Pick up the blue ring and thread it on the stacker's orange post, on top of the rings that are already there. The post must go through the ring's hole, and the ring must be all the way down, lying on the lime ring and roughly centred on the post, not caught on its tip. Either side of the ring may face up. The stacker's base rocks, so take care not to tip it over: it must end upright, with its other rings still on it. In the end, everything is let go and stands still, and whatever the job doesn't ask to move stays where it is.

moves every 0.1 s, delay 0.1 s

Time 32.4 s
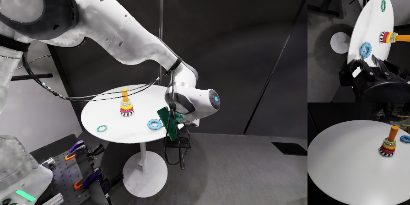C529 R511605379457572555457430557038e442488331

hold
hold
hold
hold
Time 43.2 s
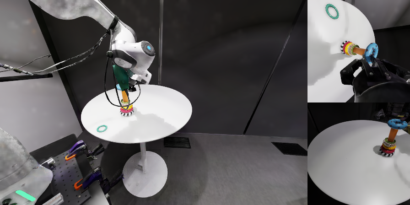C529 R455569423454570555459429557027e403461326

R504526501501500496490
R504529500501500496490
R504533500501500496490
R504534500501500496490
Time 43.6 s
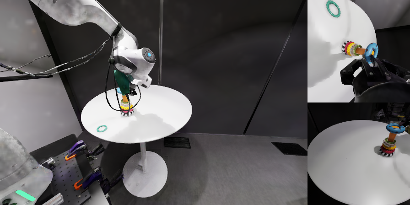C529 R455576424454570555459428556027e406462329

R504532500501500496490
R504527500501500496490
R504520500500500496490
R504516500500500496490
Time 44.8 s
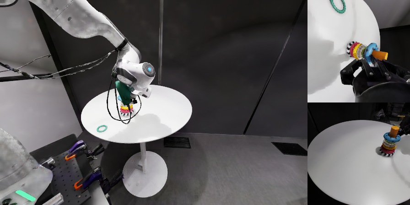C529 R455589423454569555459428556027e411466335

R505506500500500495490
R505505500500500495490
R504504501500500495490
R504504500500499496490
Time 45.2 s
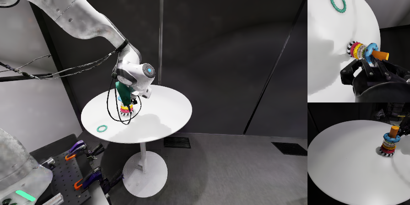C529 R455590423455569556459428556027e411466335

R502503500500499497490
R502503499
R501502499
R500502499
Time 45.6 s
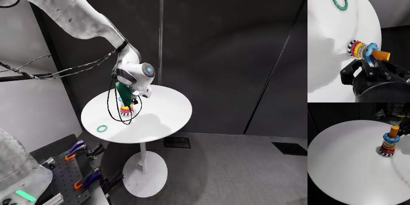C529 R456590424456570556457429556027e411467335

hold
hold
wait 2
R499500500500500500514
R499500500500500500506
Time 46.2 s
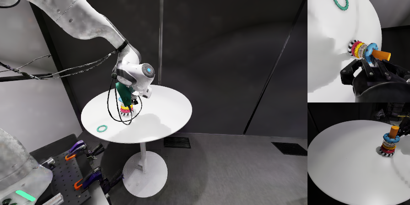C529 R456591423456571556457429556027e411467335

R499500500500500500506
hold
hold
hold
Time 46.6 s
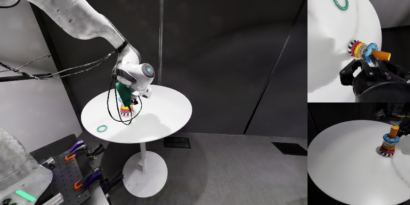C529 R456591424456571555457429556033e411467335

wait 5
R503496497
R505492494
R510483488500500500507
R514473482500500500507
R519457472500499500515
R522444463500499501510
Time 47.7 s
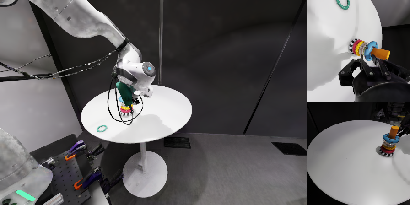C529 R459588421458571556456430556041e410466333

R523437459499499502540
R522435458498499503538
R513452469498499504536
R505471481497499504525
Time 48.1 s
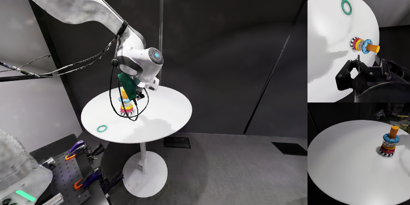C529 R467573412459571558454429554067e406462326

R498488490496499504516
R495497494496499504506
R495499495496499504500
R495499495496499504500
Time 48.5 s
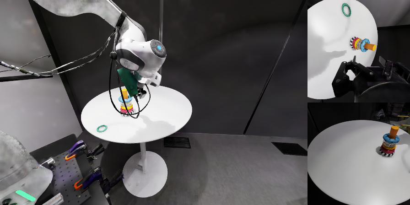C529 R469568409459570558455429554088e404460323

R497498496497499503500
R500497498
R502497499
R502498500
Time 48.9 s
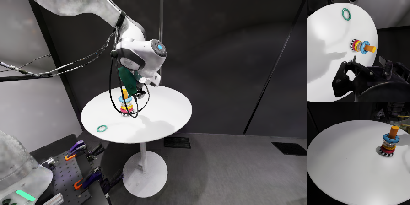C529 R467568408457571556456429556088e404460323

hold
hold
hold
hold
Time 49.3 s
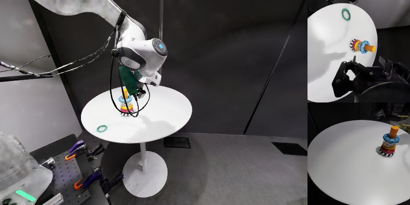C529 R468567408457571556457429556088e405460323

hold
hold
hold
hold
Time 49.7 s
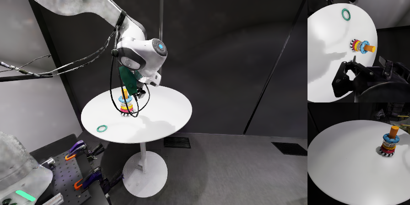C529 R467567408457571556457429556088e405460323

hold
hold
hold
hold
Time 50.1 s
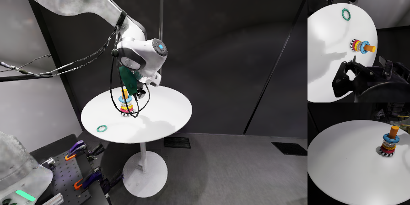C529 R468567408457571556457429556088e405461323

hold
hold
hold
hold
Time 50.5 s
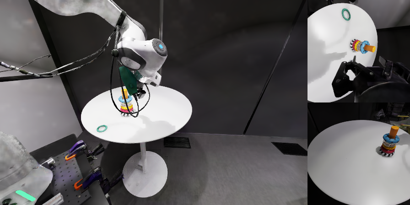C529 R468567408457571556457429556088e405461323

done
